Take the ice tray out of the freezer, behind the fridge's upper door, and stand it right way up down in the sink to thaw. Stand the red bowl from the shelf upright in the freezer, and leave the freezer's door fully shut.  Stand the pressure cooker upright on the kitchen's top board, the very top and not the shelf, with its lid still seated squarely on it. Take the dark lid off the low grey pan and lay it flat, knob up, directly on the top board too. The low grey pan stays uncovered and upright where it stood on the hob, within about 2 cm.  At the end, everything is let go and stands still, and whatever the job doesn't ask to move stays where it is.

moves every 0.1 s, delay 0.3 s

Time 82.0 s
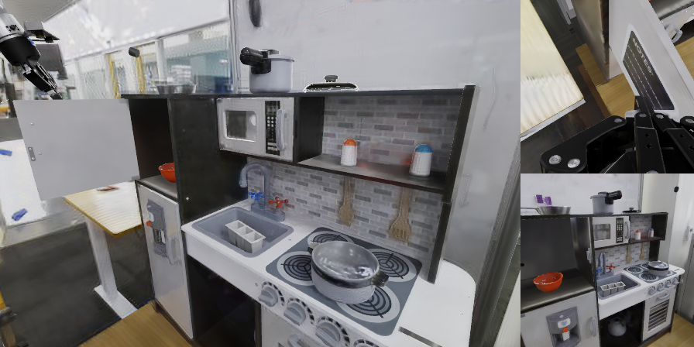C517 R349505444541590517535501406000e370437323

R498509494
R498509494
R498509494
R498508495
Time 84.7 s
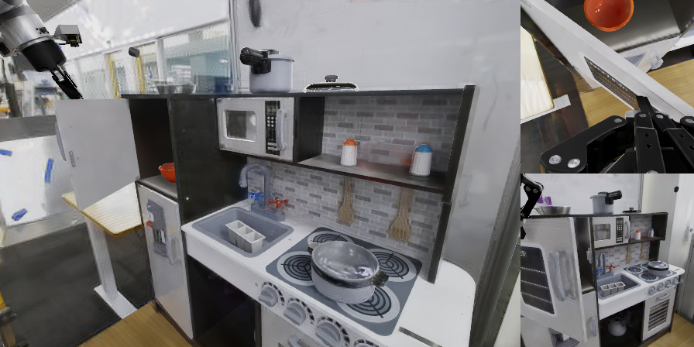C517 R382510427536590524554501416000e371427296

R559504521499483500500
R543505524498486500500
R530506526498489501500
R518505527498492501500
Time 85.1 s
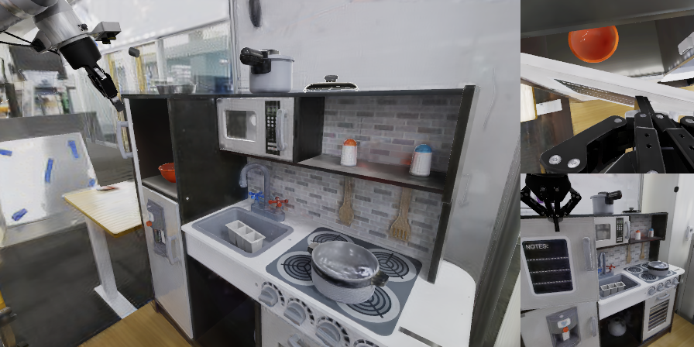C517 R405509427534589530566501425000e373426292

R512504526498493501500
R509503522499494501500
R507503519499495501500
R505503515499496501500
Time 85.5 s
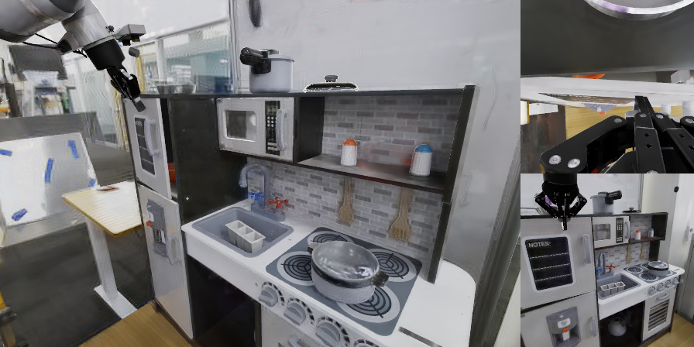C517 R415510431532589532571500430000e376427295

R503503512499496501500
R502503511499497501500
R501503510498497501500
R502503509
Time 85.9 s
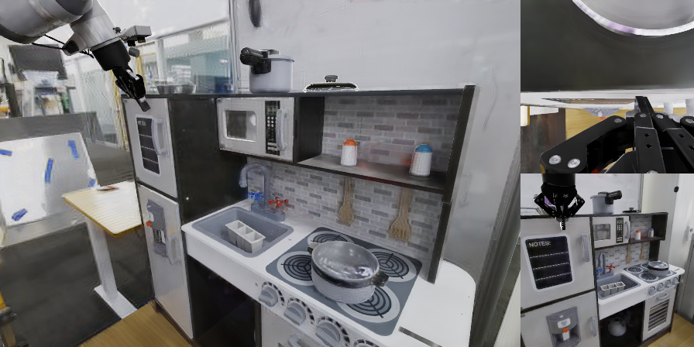C517 R417510433531589533573500431000e377427298

R502503508
R503502507
R504501506
R504500506
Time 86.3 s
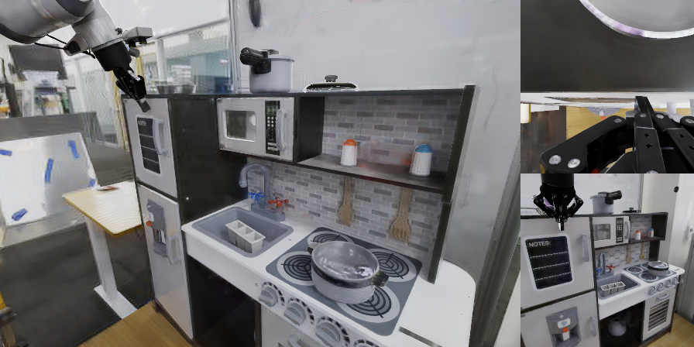C517 R417510434529590533574500433000e378427299

R505499506
R505499506
R501497501
R498495497
R491490486500500500514
R483484475500500500506
R477480465500500499522
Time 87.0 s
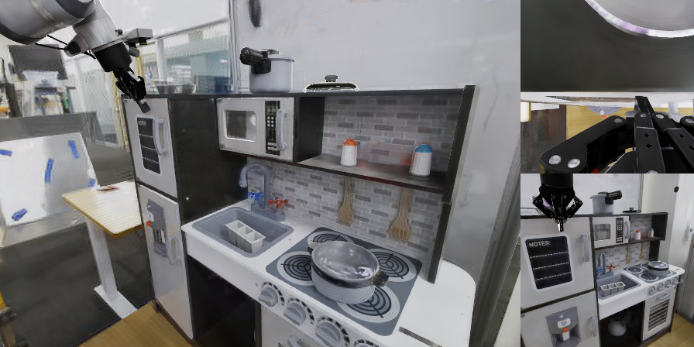C517 R416511435529590533575500433000e378427299

R472480455499500499514
R472483450498500499532
R472485448497501499523
R477489453497501499523
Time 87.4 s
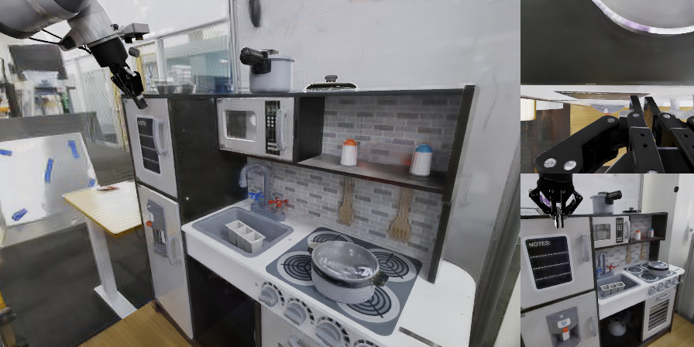C517 R414507433528590534575502434015e376427296

R480492457497501499514
R485496464498501499510
R489499470
R492501475
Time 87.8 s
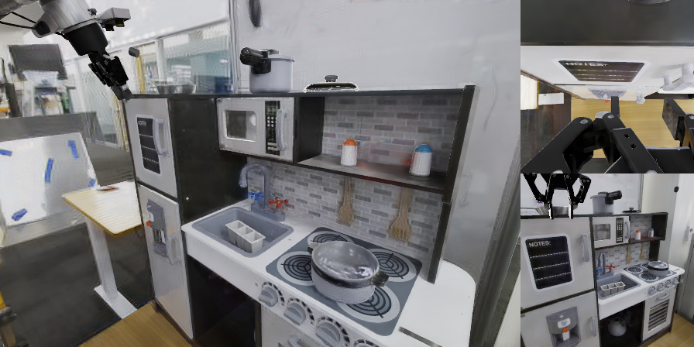C517 R407502425528589535575502434049e372426286

R493502479497501500500
R494503481497501500500
R494503483497501500500
R495503483
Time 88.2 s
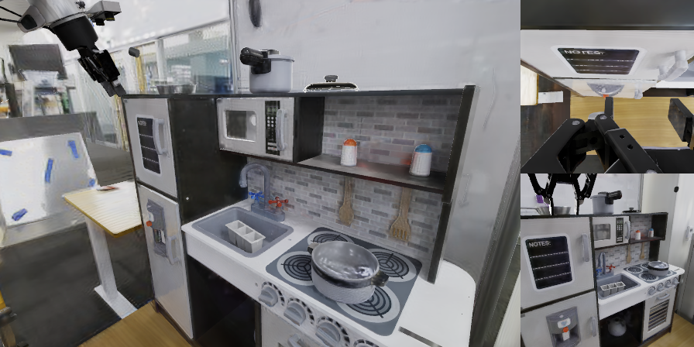C517 R405500421529589535575502434056e369426281

R495503483
R495501485
R496500489
R498499493
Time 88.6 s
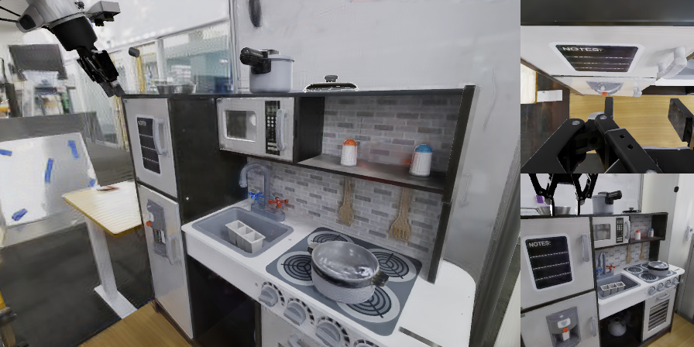C517 R405501420529590534575501434056e369426281

R500500497
hold
R501501503
R501501503
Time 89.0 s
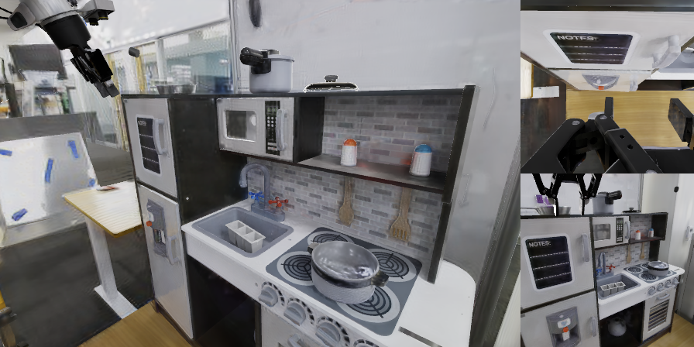C517 R404501416529590533575500434056e368426278

R501500504
R501500504
R501500504
R501500504
R501500504
R501500504
R501500504
R501500503
R501499503
R501499502
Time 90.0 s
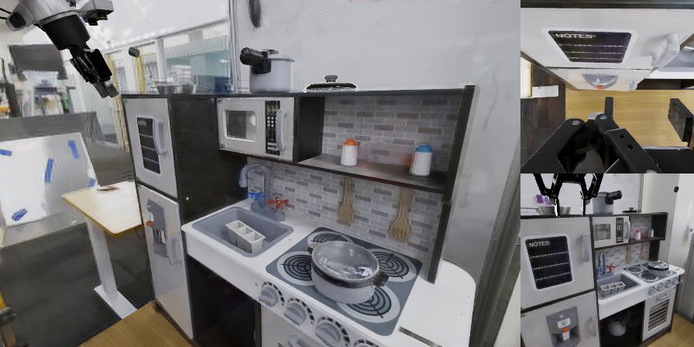C517 R404501416529590532575500434056e368426278

hold
hold
hold
hold
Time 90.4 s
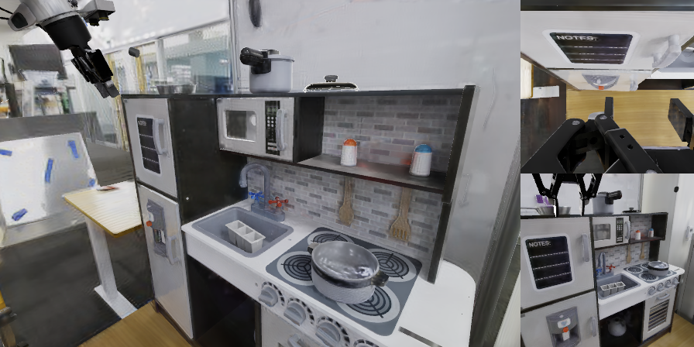C517 R404501416529590532575500433056e368426278

hold
hold
hold
hold
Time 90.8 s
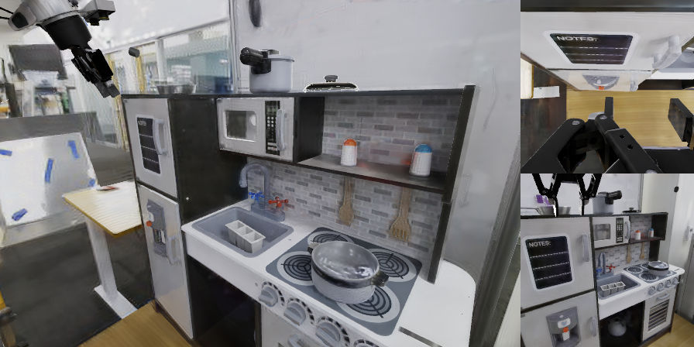C517 R404501417529590532575500433056e368426278

hold
hold
hold
hold
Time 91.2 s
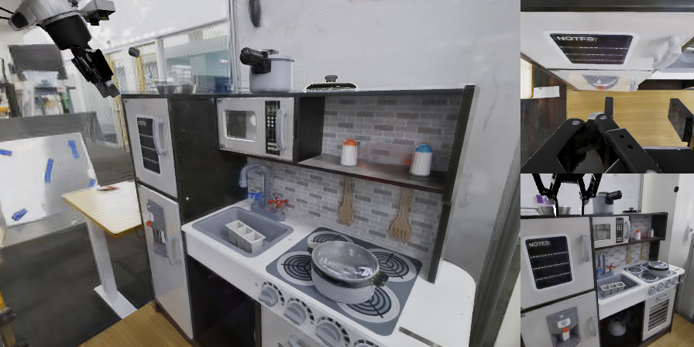C517 R404501417529590532575500433056e368426278

hold
hold
hold
hold
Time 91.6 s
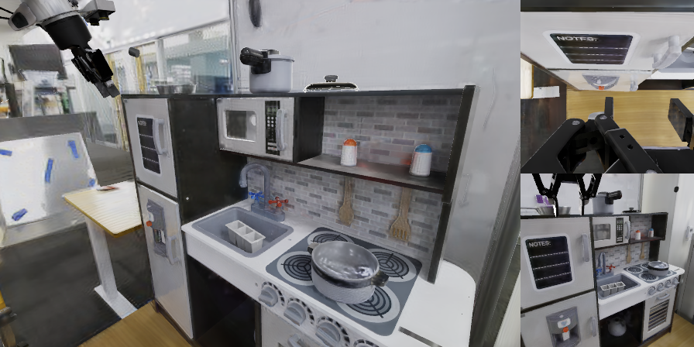C517 R404501417529590532575500433056e368426278

done
